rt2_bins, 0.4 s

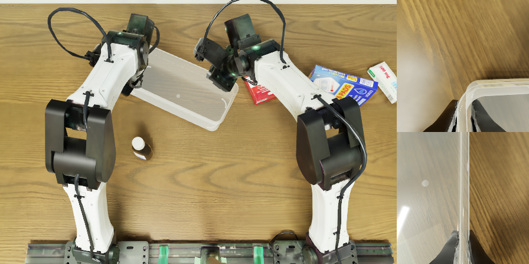R 464 -5 88, 25 47 -84, 89 -46 0, 8. L 445 234 86, 19 36 -91, 88 -47 0, 10. Camera 30 35 893, 32 -1 -95, 0 -100 1

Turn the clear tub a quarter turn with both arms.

0 118 124 140 128 129 117 251 129 125 142 128 126 119 255
